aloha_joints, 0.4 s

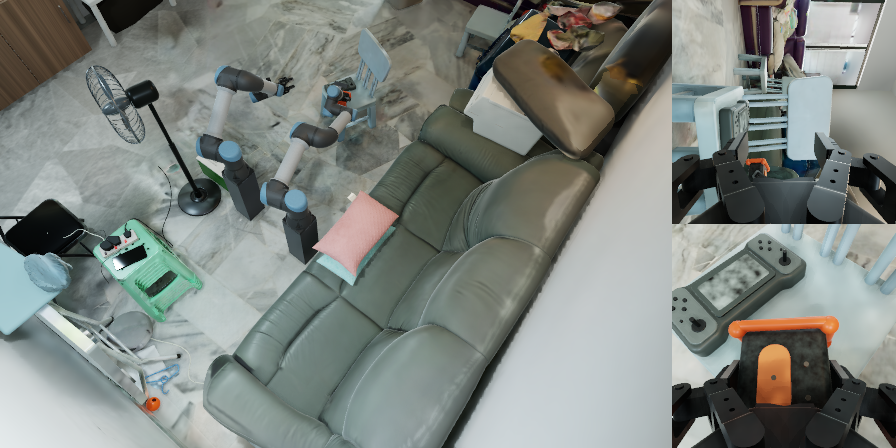R joints -162 -6 30 -150 -90 0, 917 185 372, 56 18 -81, 31 -95 0, 74. L joints -159 -28 79 -51 135 90, 759 502 428, 92 -40 0, 0 0 100, 59. Camera -780 -1187 2771, 34 29 -89, 64 -77 0
[-2.769, -0.489, 1.374, -0.888, 2.351, 1.567, 0.69, -2.828, -0.098, 0.519, -2.621, -1.567, -0.004, 0.87]

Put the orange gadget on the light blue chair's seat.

[-2.769, -0.489, 1.374, -0.888, 2.351, 1.567, 0.70, -2.837, 0.079, 0.231, -2.509, -1.566, -0.006, 0.40]
